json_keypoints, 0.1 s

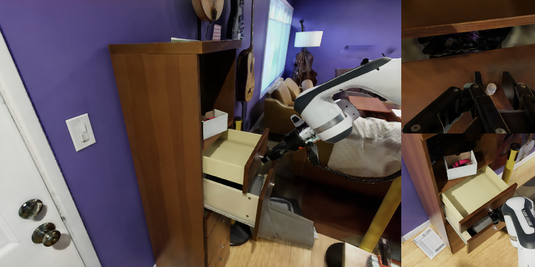R 493 -286 -75, 68 19 -71, -9 98 17, 30. Camera 321 423 385, 52 -73 -44, -83 -56 -3
{"arm": {"points": [411.5, -307.9, 10.5, 495.3, -310.4, -79.0, 490.5, -260.8, -70.5]}}

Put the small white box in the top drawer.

{"arm": {"points": [389.2, -307.9, 49.9, 472.7, -311.4, -39.7, 468.9, -262.3, -31.2]}}
